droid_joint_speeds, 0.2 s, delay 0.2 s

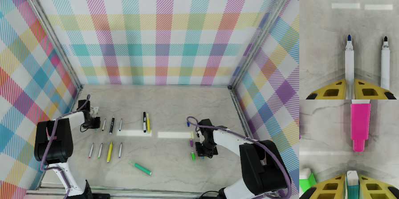R joints 12 92 45 -43 -1 11, 233 -257 13, -1 1 -100, 1 -100 -1, 11. L joints 10 108 63 -23 4 8, 405 363 23, 37 0 -93, 1 -100 0, 8. Camera -80 4 868, 63 3 -77, 3 -100 -2

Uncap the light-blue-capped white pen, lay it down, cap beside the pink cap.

[0.00, 0.00, -0.01, 0.01, 0.00, 0.00, 1.00, 0.00, 0.00, 0.00, -0.01, 0.01, 0.00, 1.00]
